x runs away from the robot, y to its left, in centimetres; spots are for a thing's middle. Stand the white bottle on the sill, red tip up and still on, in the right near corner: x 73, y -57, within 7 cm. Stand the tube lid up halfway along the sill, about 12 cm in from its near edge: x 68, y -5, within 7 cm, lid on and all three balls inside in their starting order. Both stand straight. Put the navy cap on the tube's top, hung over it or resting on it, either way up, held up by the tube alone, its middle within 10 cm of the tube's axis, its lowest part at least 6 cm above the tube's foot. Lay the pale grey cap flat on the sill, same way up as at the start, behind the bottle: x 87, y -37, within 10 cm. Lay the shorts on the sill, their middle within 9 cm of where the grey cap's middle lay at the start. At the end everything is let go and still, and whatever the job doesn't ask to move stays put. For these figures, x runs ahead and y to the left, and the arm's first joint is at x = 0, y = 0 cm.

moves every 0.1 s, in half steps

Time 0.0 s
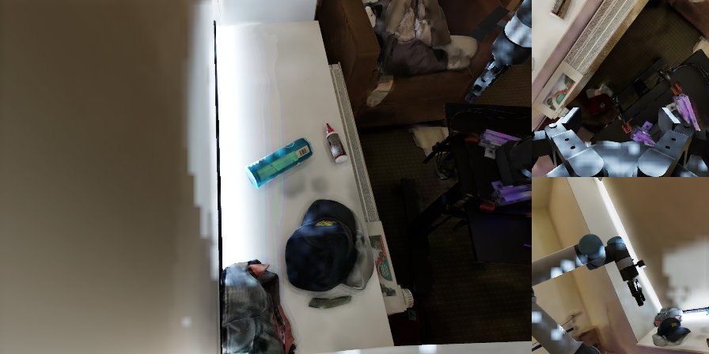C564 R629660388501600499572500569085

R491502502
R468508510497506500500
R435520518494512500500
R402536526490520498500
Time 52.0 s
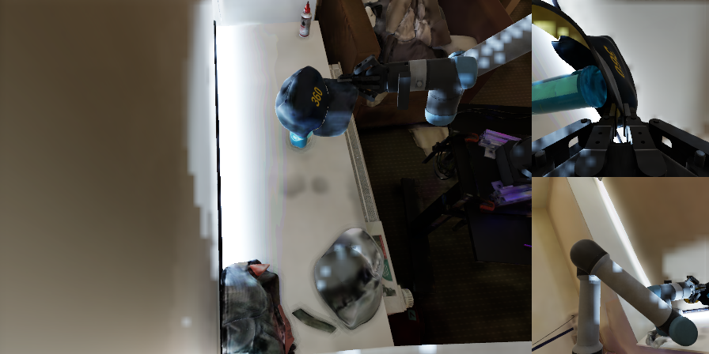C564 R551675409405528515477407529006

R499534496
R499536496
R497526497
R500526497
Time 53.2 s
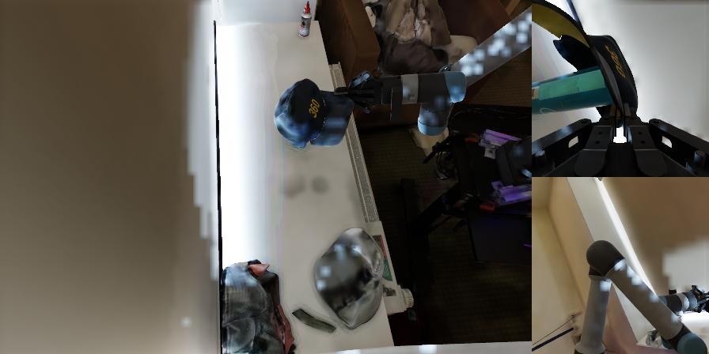C564 R551687409405528515477407529012

R500502497500498500540
R500502497500500500529
R499502499501500501517
R499502499500500500505
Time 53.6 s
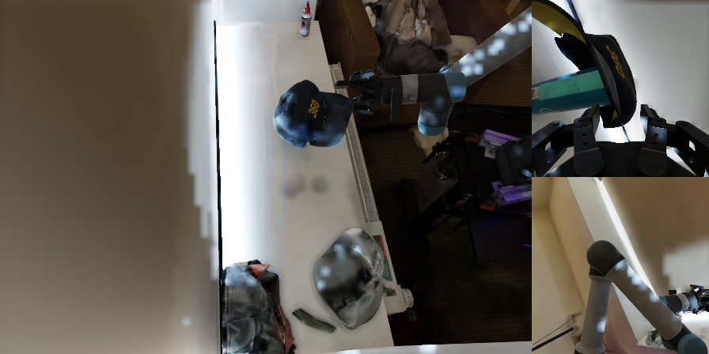C564 R551687409405528515477407529046

hold
hold
hold
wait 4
R511496498
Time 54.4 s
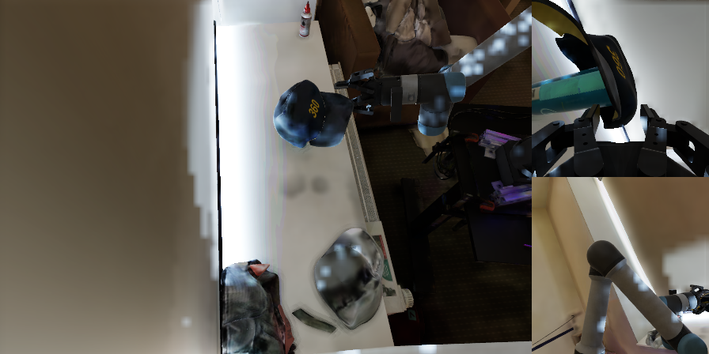C564 R551687409405528515477407529046

R523492496
R531488496
R531488496
R533486498
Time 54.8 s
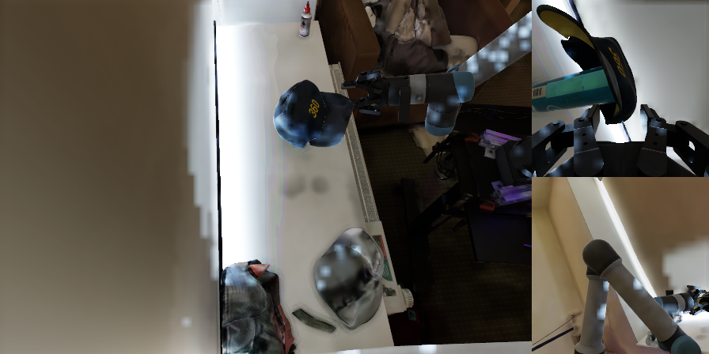C564 R556686407405528514477407530046

R531486496
R530486497
R523490498
R521490500501500501490
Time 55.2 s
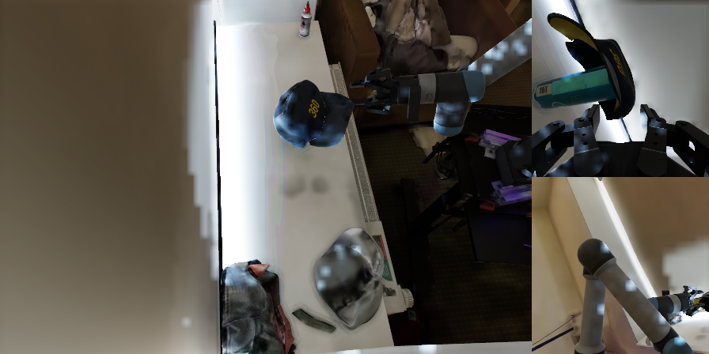C564 R561684407405528514477407530046

R520488501501500501490
R521488500501500501490
R518488500
R516490499
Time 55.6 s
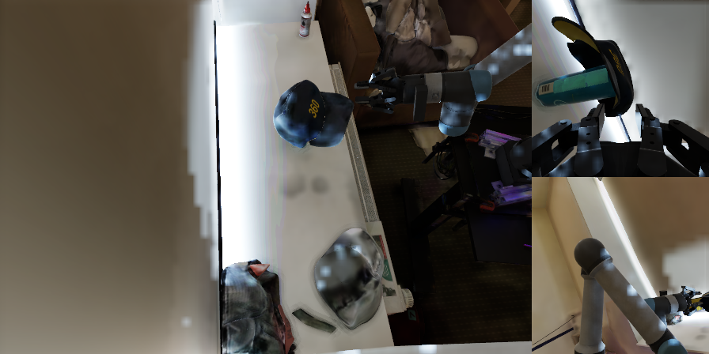C564 R564683406405528514477407529036

R514490501
R514490501
R513492499
R511492501
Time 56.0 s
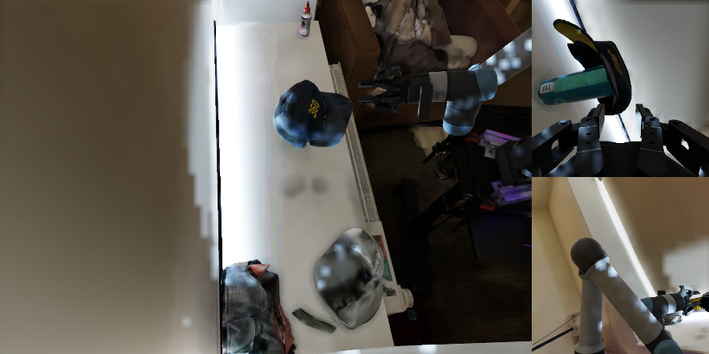C564 R566682406405528514477407529036

R511494501
R510492502
R508494500
R507494502
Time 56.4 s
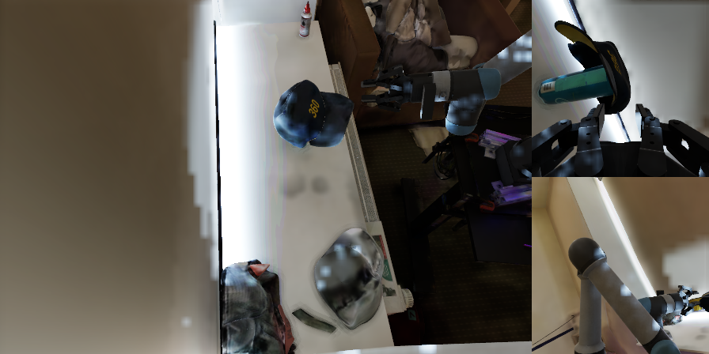C564 R568681406405528514477407529036

R508496500
R507494502
R506496500
R506496500
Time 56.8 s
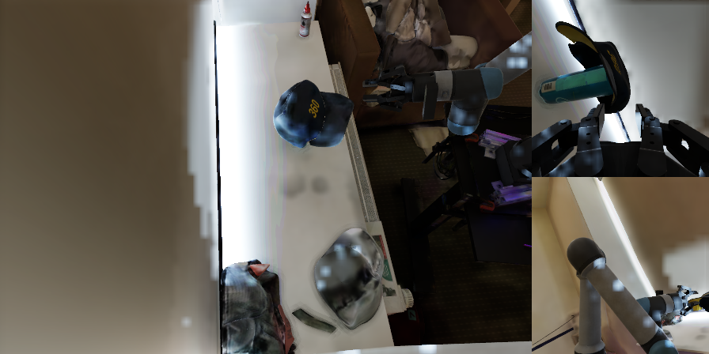C564 R569680406405528514477407529036

R506496500
R507494502
R507494502
R507496502
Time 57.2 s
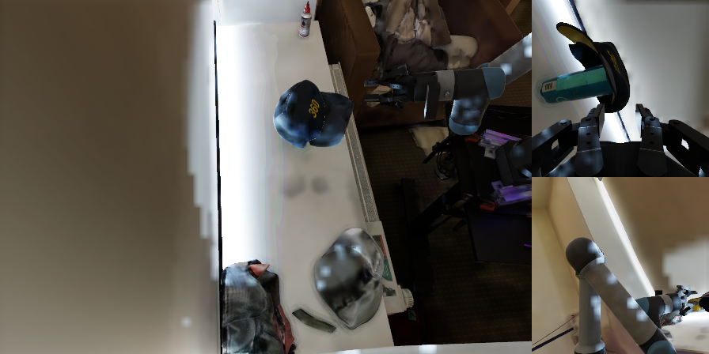C564 R570680405405528514477407529036

R506496500
R506496500
R506496500
R504496502
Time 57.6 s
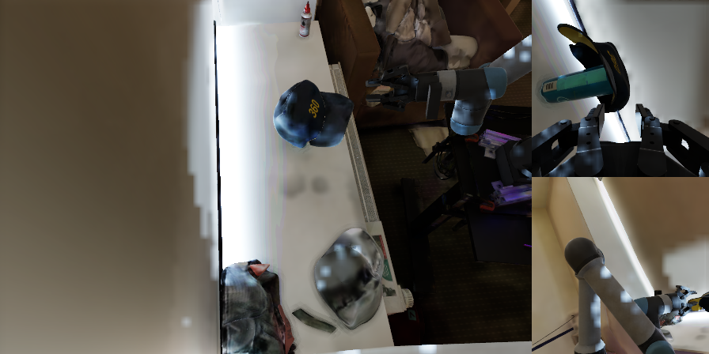C564 R571680405405528514477407529036

R504496502
hold
hold
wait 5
R495508491501494499500
